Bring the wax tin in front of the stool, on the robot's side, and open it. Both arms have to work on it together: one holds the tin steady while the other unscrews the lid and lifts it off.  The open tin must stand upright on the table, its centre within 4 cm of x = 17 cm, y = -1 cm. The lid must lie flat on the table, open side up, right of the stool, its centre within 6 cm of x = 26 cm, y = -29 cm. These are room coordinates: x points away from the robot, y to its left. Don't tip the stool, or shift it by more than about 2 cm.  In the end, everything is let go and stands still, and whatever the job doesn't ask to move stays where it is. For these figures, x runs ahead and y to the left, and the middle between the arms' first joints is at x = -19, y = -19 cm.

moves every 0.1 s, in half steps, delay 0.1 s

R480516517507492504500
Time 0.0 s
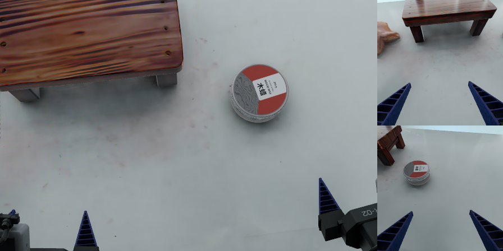C577 R564690276480558579596497526104e593628160 L453691260502558581600499498104e453628142

R461530533513484509500
R462532529509486508500
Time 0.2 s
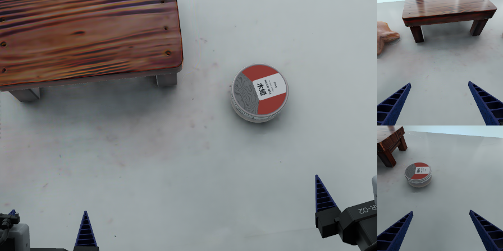C577 R560693280474553581595499532104e595630163 L453691260502558581600499498104e453628142

R463530531511486506500
R456534538515482509500
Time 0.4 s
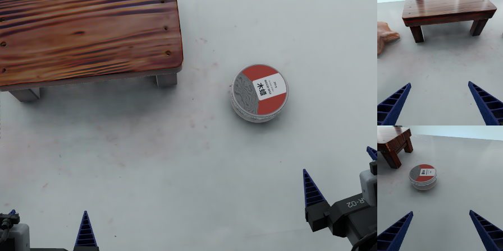C577 R557695283469549582593499536104e598633168 L453691260502558581600499498104e453628142

R463532531511484506500
R465530534509486506500
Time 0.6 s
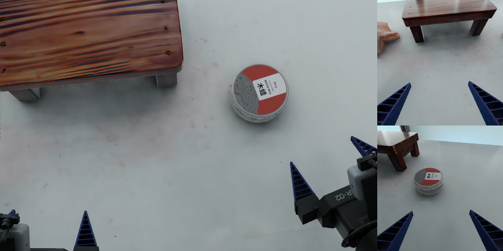C577 R553699287463544582591500542104e601636173 L453691260502558581600499498104e453628142

R462528537511486508500
R465526534511486508500
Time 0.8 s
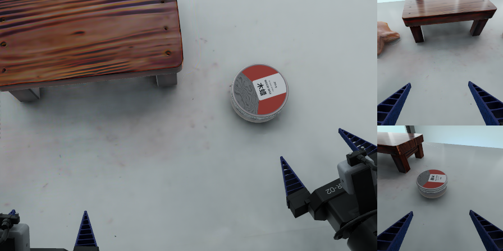C577 R549701291457539582589500546104e603639179 L453691260502558581600499498104e453628142

R480516517505492505500
R485512515504494503500
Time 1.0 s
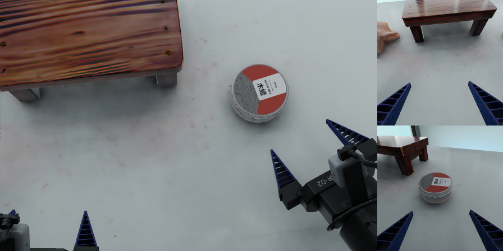C577 R547703293454537581587501549104e605641184 L453691260502558581600499498104e453628142

R482512519505492503500
R484510521505492503500
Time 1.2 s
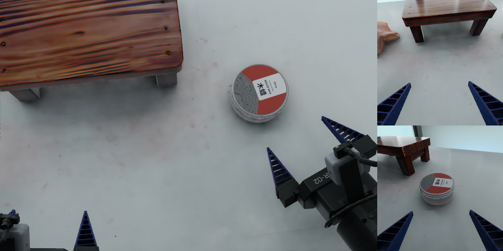C577 R545704295451534580586500552104e605642187 L453691260502558581600499498104e453628142

R489510516504494503500
R489508512504496503500
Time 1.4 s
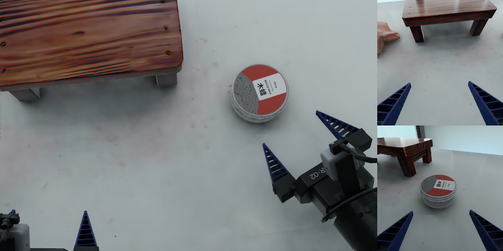C577 R543705297449532580584500554104e606643190 L453691260502558581600499498104e453628142

R492506509502496502500
R492506509
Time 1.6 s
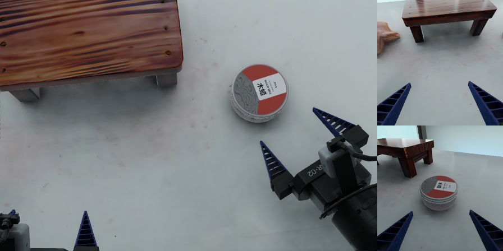C577 R543705297448531579584500555104e607643192 L453691260502558581600499498104e453628142

R492504509502498502500
R492504509503498505500
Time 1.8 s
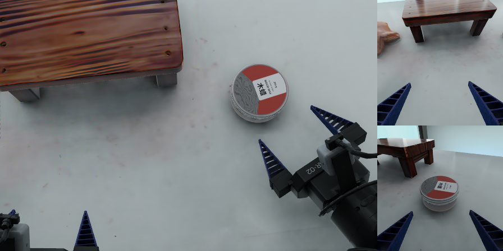C577 R542706298447531579583500555104e607644194 L453691260502558581600499498104e453628142

R492504509502496502500
R495504505
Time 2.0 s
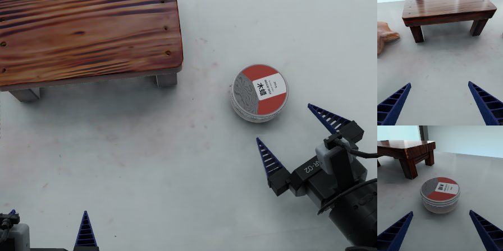C577 R541706299446529579582500557104e607644196 L453691260502558581600499498104e453628142

hold
hold
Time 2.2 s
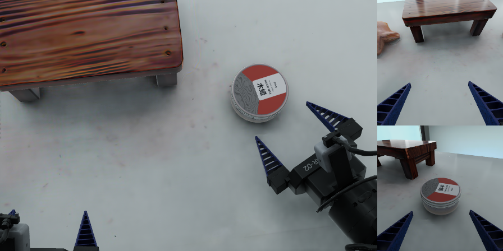C577 R541706299446529579582500557104e607644196 L453691260502558581600499498104e453628142

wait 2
R485510524
R471518541
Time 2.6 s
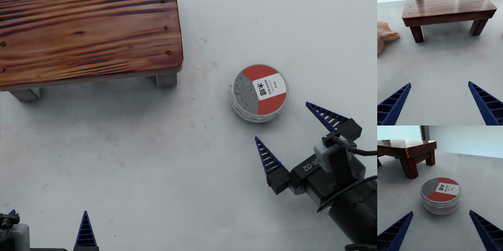C577 R540707301446530578582500557104e606645198 L453691260502558581600499498104e453628142

R469516545502502502500
R483512525
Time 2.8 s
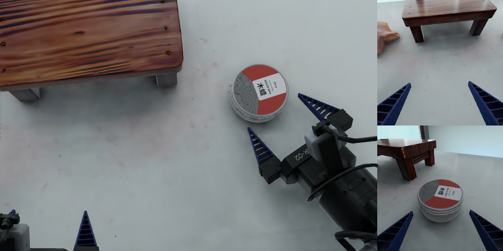C577 R537709306446529579583501556104e603647202 L453691260502558581600499498104e453628142

R486510520
R484510521
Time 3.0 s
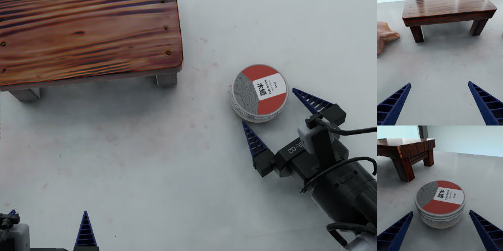C577 R536710308446529579583501556104e601649204 L453691260502558581600499498104e453628142

R482506521
R486506518
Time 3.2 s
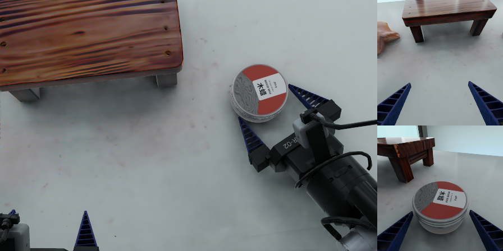C577 R534711310446529579583501556104e600650206 L453691260502558581600499498104e453628142

R489504514
R491502513
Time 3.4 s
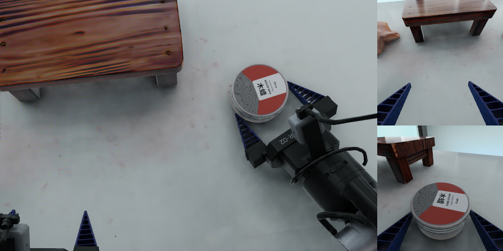C577 R533712311446529579583501556104e599650207 L453691260502558581600499498104e453628142

R492504511
R492504509
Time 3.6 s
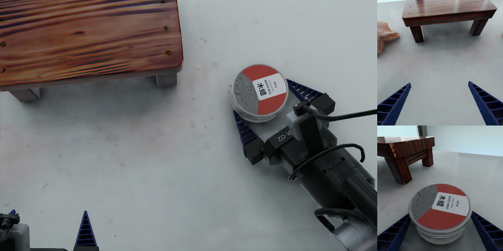C577 R533712313446529579583501556104e598651209 L453691260502558581600499498104e453628142

R490502508
R490502508
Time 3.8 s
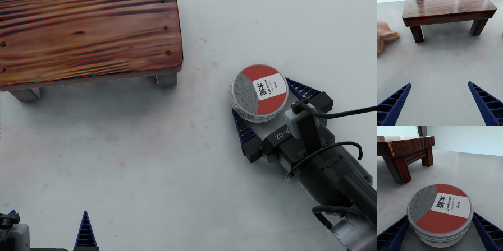C577 R532713313446529579583501556104e597651209 L453691260502558581600499498104e453628142

R493500507
R498500502500500500460
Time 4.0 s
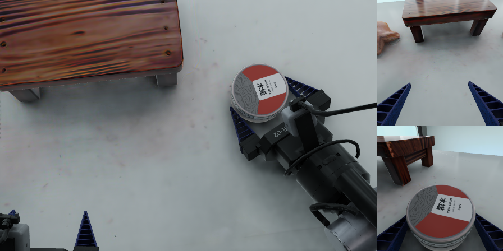C577 R531713314446529579583501556104e597651210 L453691260502558581600499498104e453628142

R498500500500500500460
R498500500500500500460
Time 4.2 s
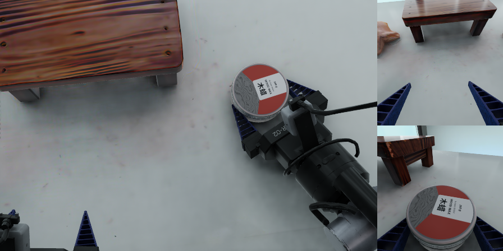C577 R531713314446529579583501556093e597651210 L453691260502558581600499498104e453628142

R498500500500500500460
R498500500500500500460
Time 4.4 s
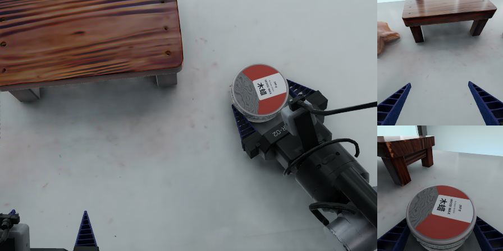C577 R531713314446529579583501556093e597651210 L453691260502558581600499498104e453628142

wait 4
R486484479500492500490 L493496513492496498500
R469468459500484500490 L485492526482492496500
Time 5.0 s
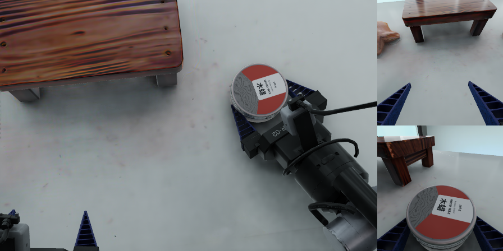C577 R530712313445530578582501558093e598651210 L452692260502561579600498499104e453630143

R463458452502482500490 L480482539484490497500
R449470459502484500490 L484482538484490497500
